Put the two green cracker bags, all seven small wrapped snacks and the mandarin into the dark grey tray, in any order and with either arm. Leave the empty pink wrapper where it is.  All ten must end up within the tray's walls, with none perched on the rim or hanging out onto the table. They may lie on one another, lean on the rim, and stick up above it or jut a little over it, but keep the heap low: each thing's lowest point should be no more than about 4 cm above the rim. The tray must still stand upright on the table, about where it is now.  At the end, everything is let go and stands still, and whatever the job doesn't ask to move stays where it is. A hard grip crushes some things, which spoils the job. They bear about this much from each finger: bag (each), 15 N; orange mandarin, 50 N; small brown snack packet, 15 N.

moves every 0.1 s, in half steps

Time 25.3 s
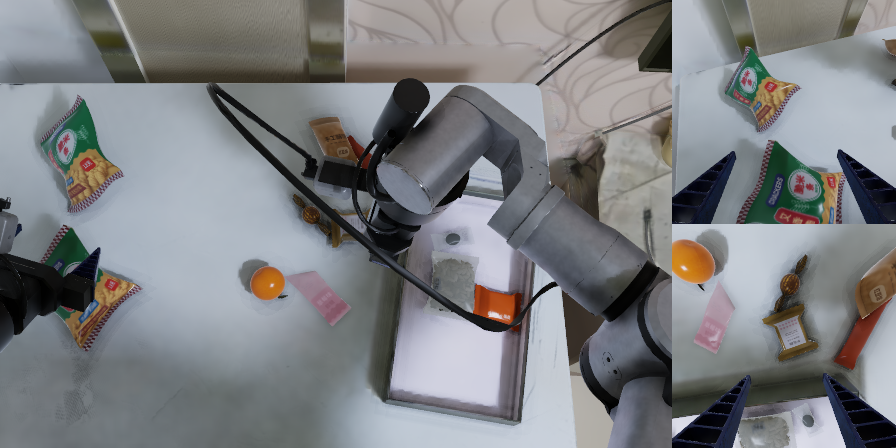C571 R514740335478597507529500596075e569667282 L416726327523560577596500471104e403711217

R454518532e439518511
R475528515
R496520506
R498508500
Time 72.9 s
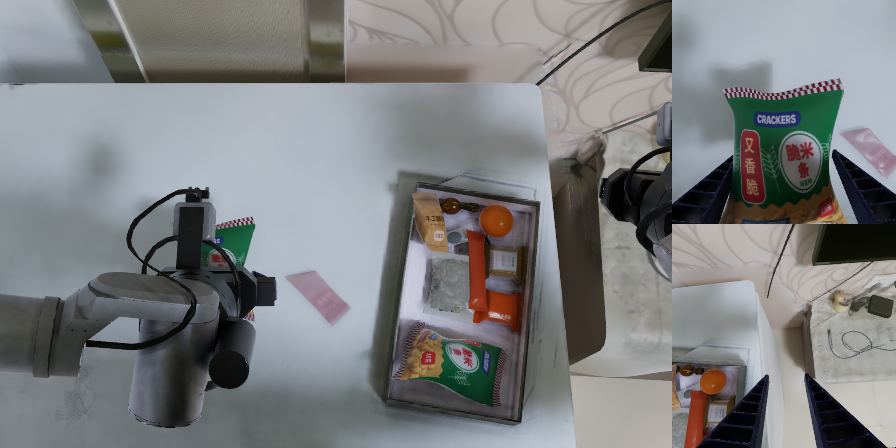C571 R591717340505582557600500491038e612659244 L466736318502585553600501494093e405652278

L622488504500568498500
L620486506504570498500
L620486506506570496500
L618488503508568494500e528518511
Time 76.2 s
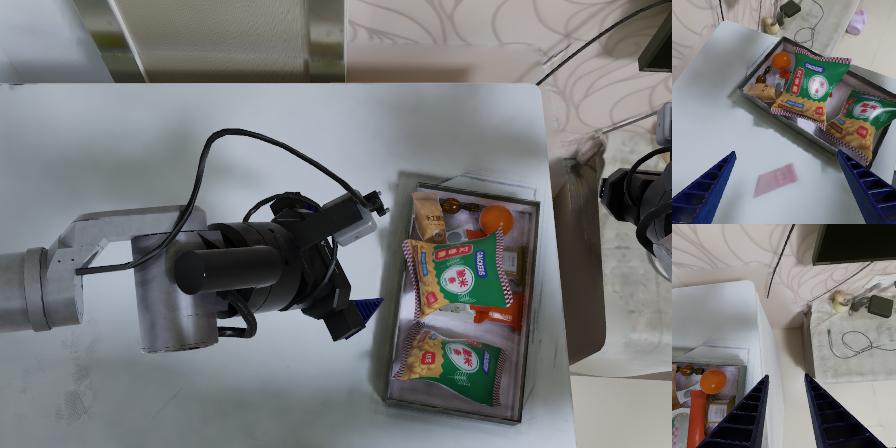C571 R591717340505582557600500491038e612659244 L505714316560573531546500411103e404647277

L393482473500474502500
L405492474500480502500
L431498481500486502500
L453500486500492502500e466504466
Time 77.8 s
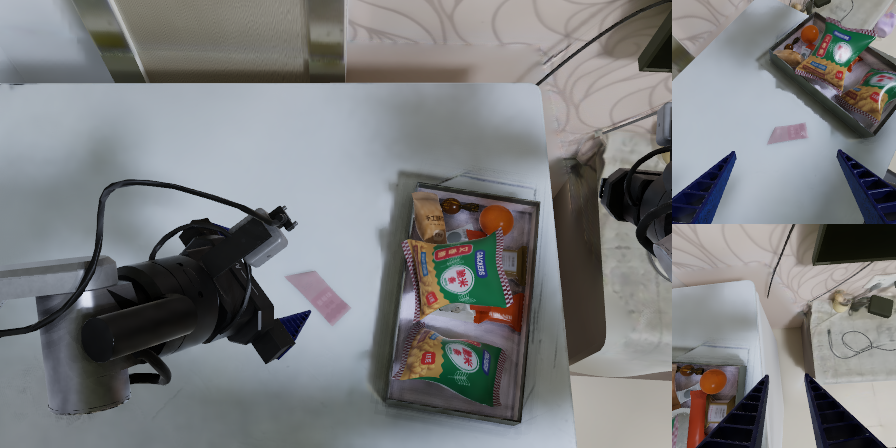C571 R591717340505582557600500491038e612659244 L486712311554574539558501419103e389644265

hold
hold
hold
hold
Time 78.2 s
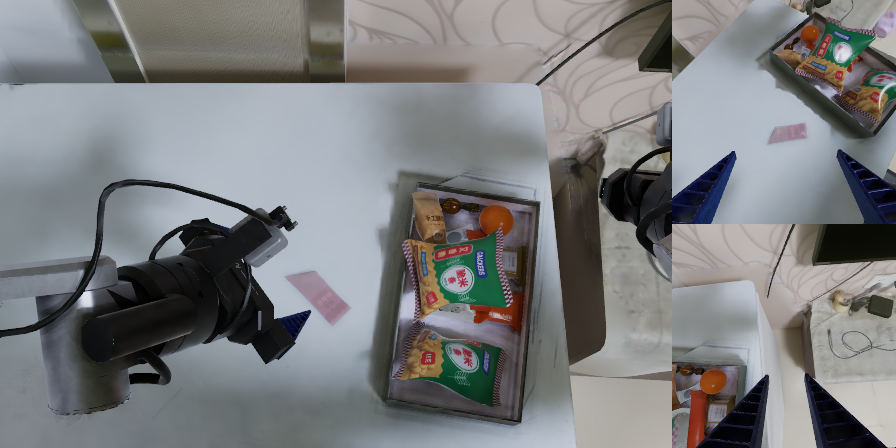C571 R591717340505582557600500491038e612659244 L486712311554574539558501419103e389644265

done
